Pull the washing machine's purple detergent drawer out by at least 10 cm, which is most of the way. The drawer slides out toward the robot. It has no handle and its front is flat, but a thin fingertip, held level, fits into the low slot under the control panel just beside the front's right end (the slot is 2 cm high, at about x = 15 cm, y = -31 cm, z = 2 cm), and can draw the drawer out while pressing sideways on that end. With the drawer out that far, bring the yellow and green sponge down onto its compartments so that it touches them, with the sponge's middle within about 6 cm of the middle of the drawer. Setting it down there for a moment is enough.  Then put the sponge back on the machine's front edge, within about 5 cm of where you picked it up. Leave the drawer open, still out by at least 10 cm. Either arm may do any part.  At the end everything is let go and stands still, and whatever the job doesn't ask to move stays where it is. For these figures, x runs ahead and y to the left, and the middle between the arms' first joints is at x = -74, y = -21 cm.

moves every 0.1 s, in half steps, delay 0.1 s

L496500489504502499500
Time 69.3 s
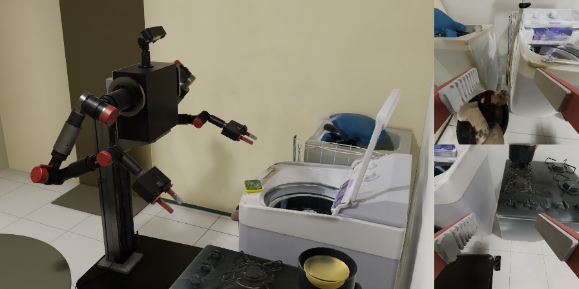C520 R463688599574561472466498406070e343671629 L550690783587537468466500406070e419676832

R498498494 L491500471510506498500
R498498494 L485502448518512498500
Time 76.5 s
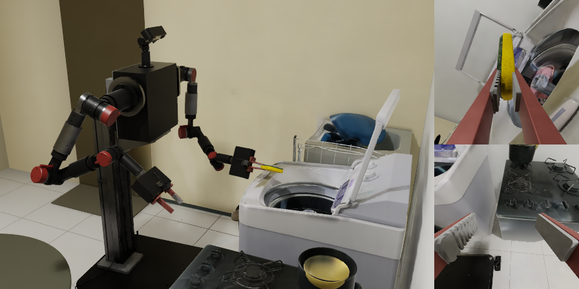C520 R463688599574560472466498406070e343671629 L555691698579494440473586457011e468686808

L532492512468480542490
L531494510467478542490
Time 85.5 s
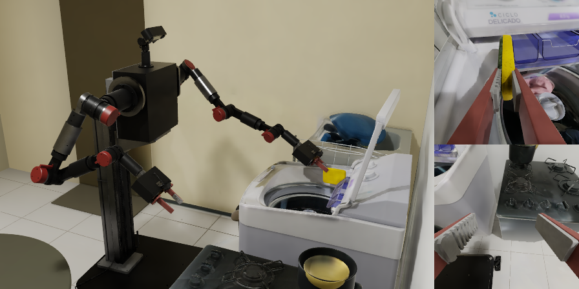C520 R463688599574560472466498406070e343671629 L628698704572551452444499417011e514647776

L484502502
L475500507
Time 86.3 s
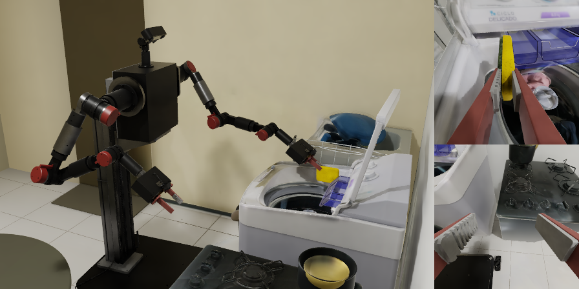C520 R463688599574560472466498406070e343671629 L621697707572550452445500417011e507660782

L476502509
L477502506
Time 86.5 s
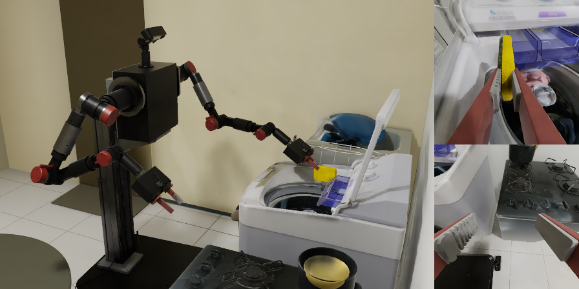C520 R463688599574560472466498406070e343671629 L618697709572550452445500417011e505663783

L479502506
L479502508
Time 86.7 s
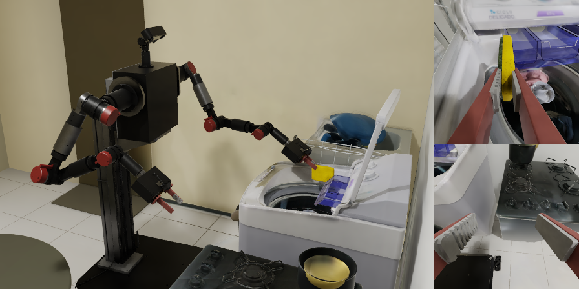C520 R463688599574560472466498406070e343671629 L616697710572550452445500417011e503665785

L481502507
L484502504
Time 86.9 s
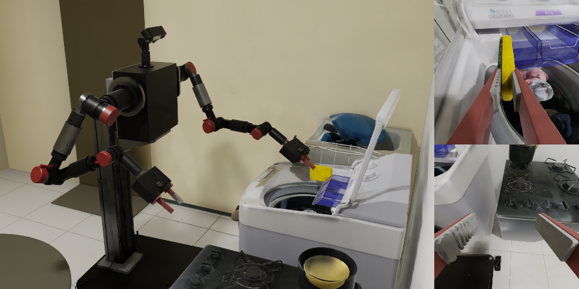C520 R463688599574560472466498406070e343671629 L614697711572550452445500417011e501667786

L486500503
L486500503
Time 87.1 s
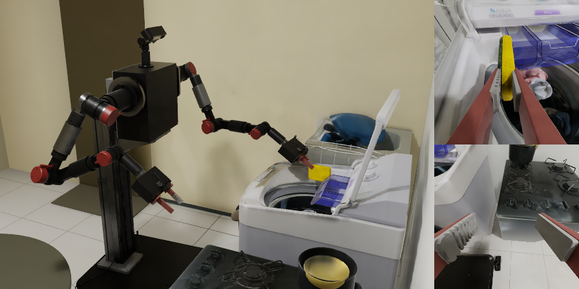C520 R463688599574560472466498406070e343671629 L613697711572550452445500417011e500668786

L486502503
L488502502
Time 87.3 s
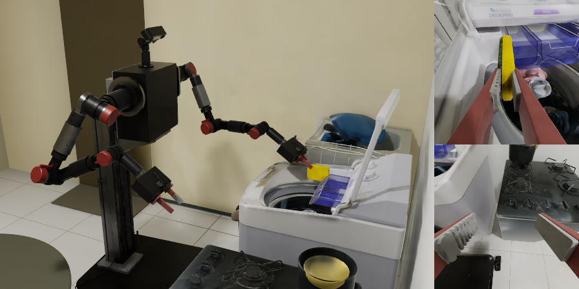C520 R463688599574560472466498406070e343671629 L611697712572550452445500417011e499669787

L490500502
L492500501
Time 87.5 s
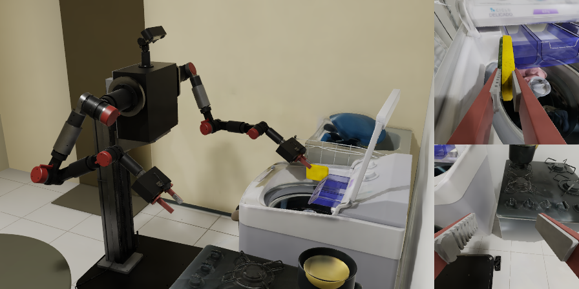C520 R463688599574560472466498406070e343671629 L610697712572550452445500417011e498670787

L492502501
L491502499
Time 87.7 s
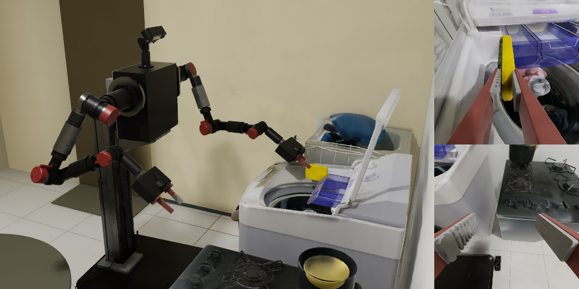C520 R463688599574560472466498406070e343671629 L610697713572550452445500417011e497670788

L491500499
L492500501
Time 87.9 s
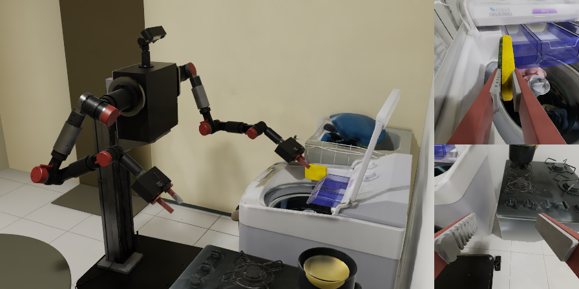C520 R463688599574560472466498406070e343671629 L609697713572550452445500417011e497671788

L492500501
L491502499
